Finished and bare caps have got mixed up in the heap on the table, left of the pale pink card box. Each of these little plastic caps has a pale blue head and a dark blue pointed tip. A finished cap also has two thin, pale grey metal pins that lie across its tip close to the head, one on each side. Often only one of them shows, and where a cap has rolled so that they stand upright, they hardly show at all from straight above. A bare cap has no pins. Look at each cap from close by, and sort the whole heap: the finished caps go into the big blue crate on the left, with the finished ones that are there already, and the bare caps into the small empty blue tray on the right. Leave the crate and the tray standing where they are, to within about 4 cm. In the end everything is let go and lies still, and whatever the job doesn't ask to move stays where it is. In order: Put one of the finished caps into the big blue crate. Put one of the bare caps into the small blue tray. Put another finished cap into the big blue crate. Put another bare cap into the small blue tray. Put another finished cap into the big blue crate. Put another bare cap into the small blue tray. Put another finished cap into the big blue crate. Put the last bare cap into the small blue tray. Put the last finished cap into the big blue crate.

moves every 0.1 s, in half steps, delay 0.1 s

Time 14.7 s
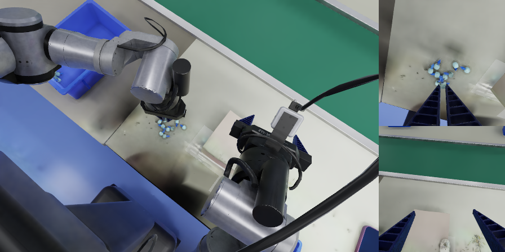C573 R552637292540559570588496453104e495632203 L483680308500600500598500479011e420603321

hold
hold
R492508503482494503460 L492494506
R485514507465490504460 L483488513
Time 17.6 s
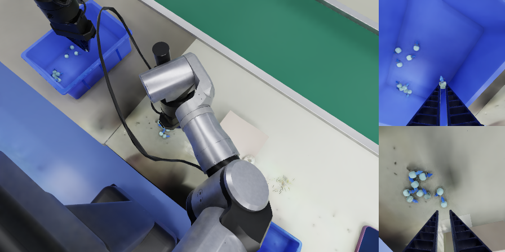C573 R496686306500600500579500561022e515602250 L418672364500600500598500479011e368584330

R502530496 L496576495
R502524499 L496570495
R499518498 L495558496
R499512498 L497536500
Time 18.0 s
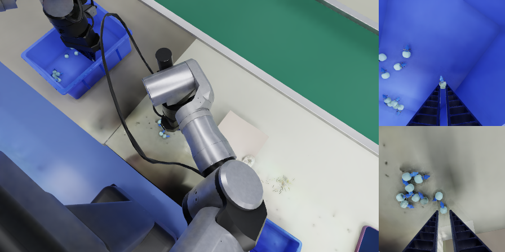C573 R497691306500600500579500561022e514603250 L418686363500600500598500479011e371591329

R499508498 L496520498
R500504500500500500485e507492502 L497508500500500500514
R500504500500500500485e508490504 L499504498500500500512
R506494501502500499493 L499482498500500500508
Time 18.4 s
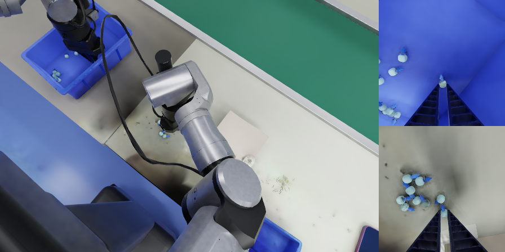C573 R496693306499600499579501561013e514603250 L418689363500600500598500479018e372592328

R504486499 L499462498
R502464499 L501432502
R500444500 L503412500
R500438503 L505420504
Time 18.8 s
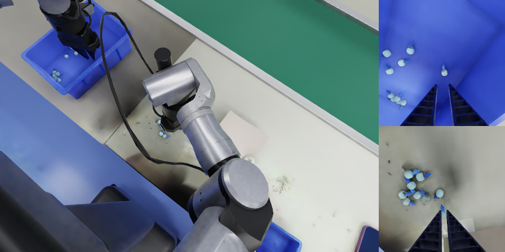C573 R497688305500600500579500561011e516601250 L417680363500600500598500480022e370588329

R498442504 L506440501e488484501
R500466503 L503470498e494498499
R500488503 L502492499
hold
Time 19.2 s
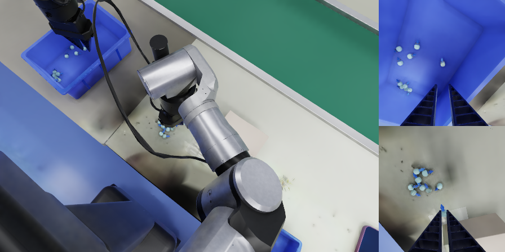C573 R497679306500600500579500561011e519598251 L418670363500600500598500480022e367584330

hold
hold
R505484491500506500490 L509488493
R511468484500514500490 L521476484
R531460456500520500490 L553464464
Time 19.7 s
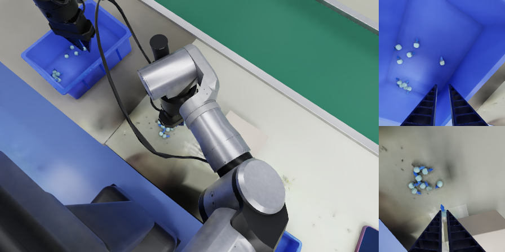C573 R498677305500600500581500558011e522597249 L419669362500600500598500480022e368584330

R547458426500522500490 L576458449
R564468400500524500490 L600472430
R567476393501526502490e583474398 L610488423
R572486387500528500490e576466389 L613504418
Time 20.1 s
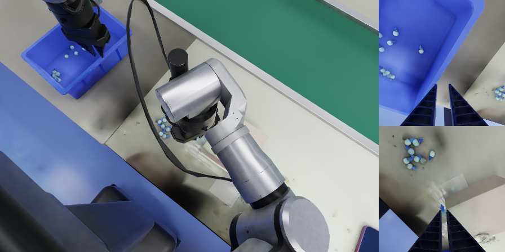C573 R509669289500600500591500542011e534595235 L435662351500600500598500481022e375586332

R572492387500528500490 L613514420
R569498383500530503490 L609524418
R572500387501532502490 L609530421
R570506388500532500490 L604540425
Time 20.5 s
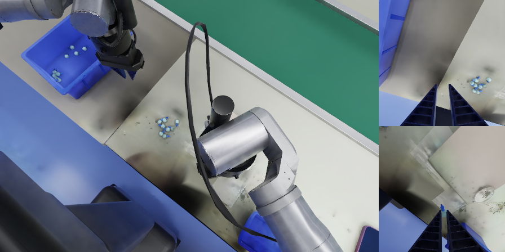C573 R525668265500600500598500521011e546588210 L458666334501600500598499480022e394594331

R570510385500532500490 L604544425
R570514385500530500490 L596550428
R573518385500530500490 L594552432
R568522395500528500490 L576552444e584512458
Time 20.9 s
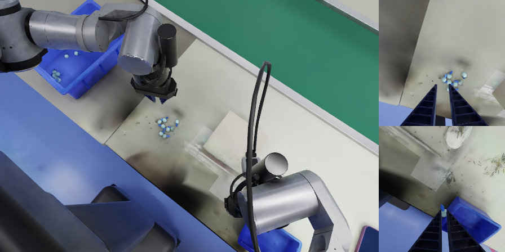C573 R540670242500600500600500498011e548578187 L479675319501600500598499479022e414600325

R565526401499526498490 L561548455
R546524429498522501490 L536540478
R531520451498520501490 L522532486
R515510481500510500490e493502485 L508518497
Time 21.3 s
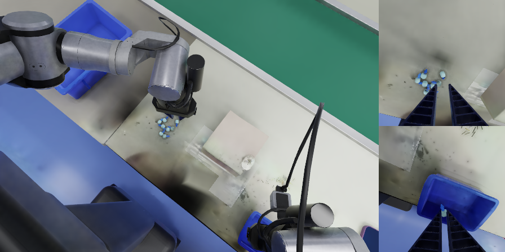C573 R551675225500600500598500481011e546568175 L491684311501600500598499480022e427603318

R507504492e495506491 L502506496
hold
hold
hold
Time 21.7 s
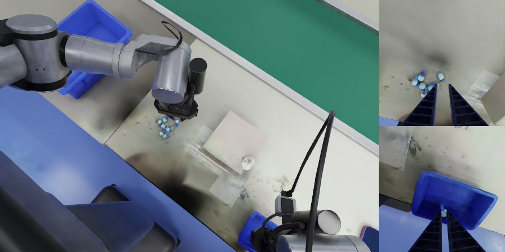C573 R552676223500600500598500478011e545569174 L491685310501600500598499480022e428603316

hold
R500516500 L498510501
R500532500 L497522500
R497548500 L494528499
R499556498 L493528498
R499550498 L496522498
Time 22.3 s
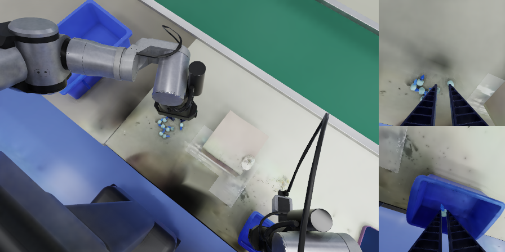C573 R552683223500600500598500479011e545574174 L491689311501600500598499479022e428604315

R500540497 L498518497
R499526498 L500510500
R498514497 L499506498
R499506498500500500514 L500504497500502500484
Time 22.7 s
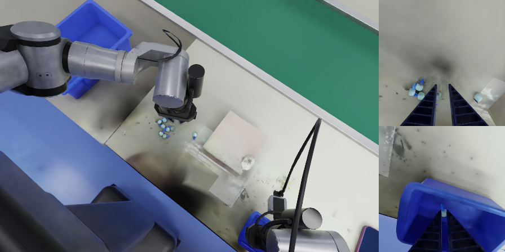C573 R552690223500600500598500479011e545580176 L490692311500600500598500480022e428605314

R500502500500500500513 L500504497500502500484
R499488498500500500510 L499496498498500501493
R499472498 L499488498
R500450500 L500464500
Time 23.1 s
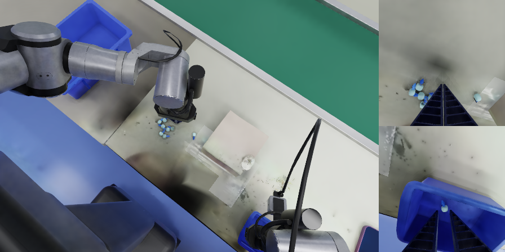C573 R552688223500600500598500479022e545578175 L490692310500600500598500479004e428605315

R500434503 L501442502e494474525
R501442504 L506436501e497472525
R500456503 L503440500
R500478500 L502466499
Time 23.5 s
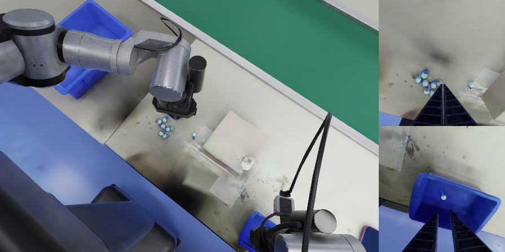C573 R552678223500600500598500478022e545571174 L490682310499600500598500479004e428601318

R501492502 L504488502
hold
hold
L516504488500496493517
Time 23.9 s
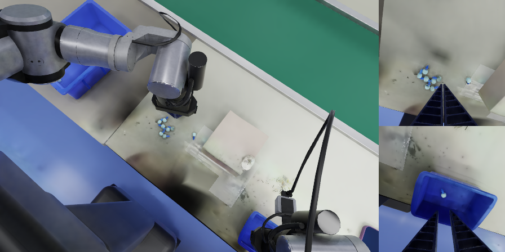C573 R552676223500600500598500479022e545569173 L490679310500600500598500479004e427600319

L529512475497494487517
L547522456498492484509
L560526446497490482500
L546524455496494488500
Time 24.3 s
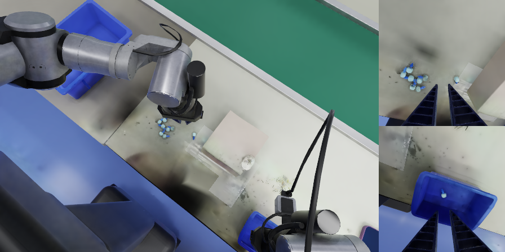C573 R552676223500600500598500479022e545569173 L498682305510600499598490484020e428603317

L528520474498494494500
L513510487
L502504493
hold
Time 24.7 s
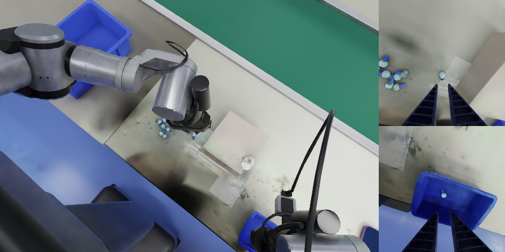C573 R552676223500600500598500479022e545569173 L504685299514599498598485487020e430605313

hold
L500512500
L503522500
L503528498
L503528498
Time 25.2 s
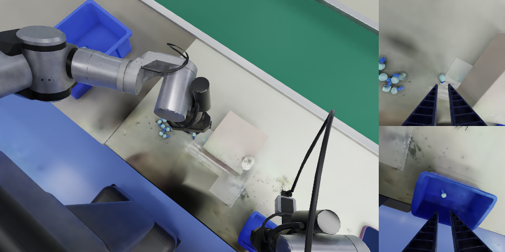C573 R552676223500600500598500479022e545569173 L504687300514599498598485488020e431606312

L502522499
L500516500
L500510500
L502506499e508490504
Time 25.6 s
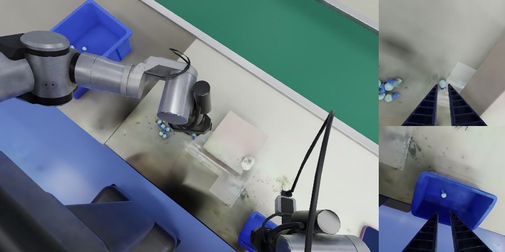C573 R552676223500600500598500479022e545569173 L504691300514599498598486488020e432607310

L502504499500500500486e508486507
L499500506501500502486
L496494505501500502494
L497486502
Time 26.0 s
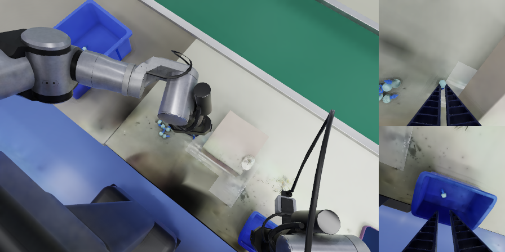C573 R552676223500600500598500479022e545569173 L505692299514599498598486488010e433605311

L498464501
L500444500
L503436500
L502438499
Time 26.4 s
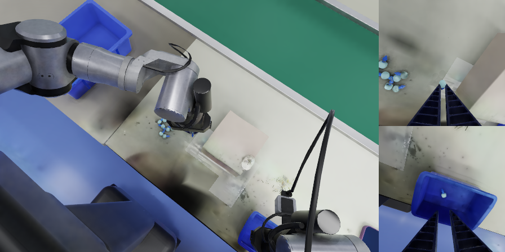C573 R552676223500600500598500479022e545569173 L504685300513599499598487488010e432603314

L502464499
L503486500
hold
hold
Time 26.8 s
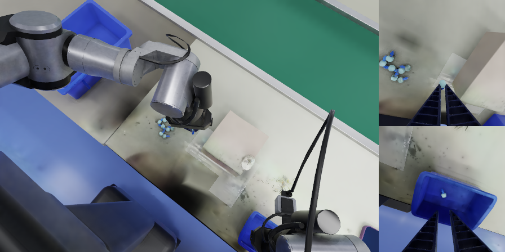C573 R552676223500600500598500479023e546569174 L504679300514599499598486487010e431600316

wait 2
R491490512500512500500 L486494508
R481482525500524500500 L472490516
R458474557502530499500 L446482534500500503500
R440470579503534500500 L424474546
R424472601503536500500 L407466559501500504500
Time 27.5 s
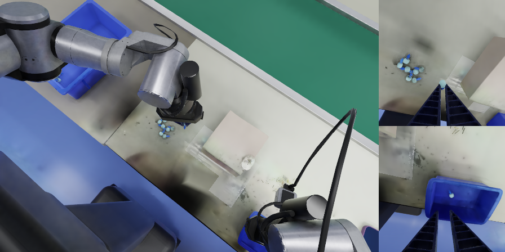C573 R546672230500600499591499459023e546572178 L495676305512599499598487488010e423599321

R421476607502540499500 L397464559
R413486613503542500500 L396462565500500503500e398486535
R414492612503546500500 L393464565501500504500e398484525
R416500610503548500500e479574610 L396468562
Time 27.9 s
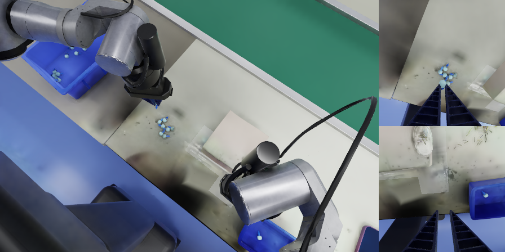C573 R529668251500600499573499432023e547586194 L474668318509600499599491488010e404595330

R417504609501548502500 L395470563501502504500
R415510606500548500500 L392474566
R418512606500548500500 L393476567501500504500
R417520605500548500500e449522610 L389486568
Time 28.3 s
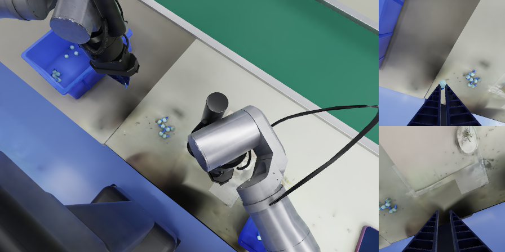C573 R512669273500600500543500410023e540599217 L451663332506600499599494487010e383588333

R419526605500548500500e443512607 L391490569501498504500
R421534601500542500500 L389504568502498506500e426470479
R425542596500540500500 L391514572e433478476
R441548574500538500500 L399530563501496504500
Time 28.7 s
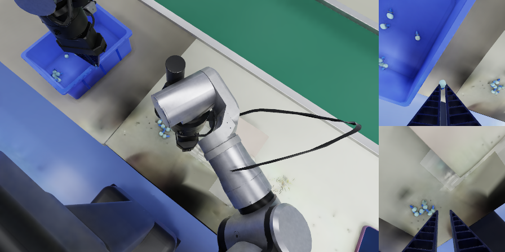C573 R495674295500600500511500401023e528603237 L429662346503600500599497486010e367580330

R456552557500534500500 L412540556501496504500
R476546531498524501500 L441538535
R487536515498516501500 L460530523500498503500
R498522504499508498500e495496506 L483516511
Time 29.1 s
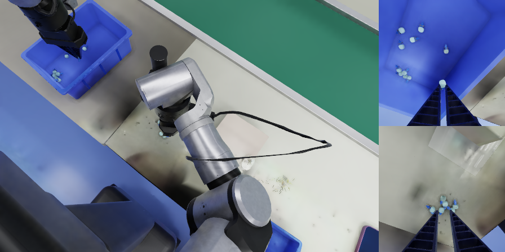C573 R487683305500600500489500401023e517606246 L413668356501600500599499487010e360578327

R497510500e502494503 L492508503
hold
hold
hold
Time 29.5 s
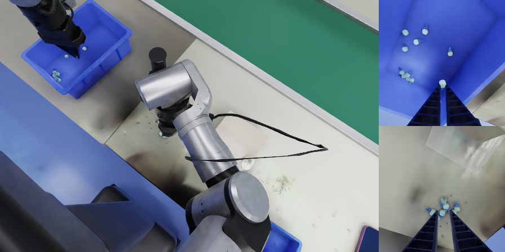C573 R486685305500600500487500401023e516606246 L412670357501600500599499487010e360579327

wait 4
R502512499500494500500 L500522500
R504522499500490500500 L500544500
R503528498500490500500 L499564496
R500528497500490500500 L499574498
R499522496498494501500 L499566498
